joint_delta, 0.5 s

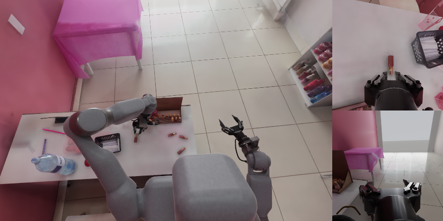R joints -99 64 71 135 38 -35 -25, 414 -321 127, 92 27 -29, 27 -96 -2, 88. L joints -64 -66 115 -100 -17 -42 70, 375 242 21, -25 35 -90, 10 94 34, 21. Camera 52 53 1045, 43 -1 -90, -5 -100 -1

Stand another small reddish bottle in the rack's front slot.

L505502501496509505497479
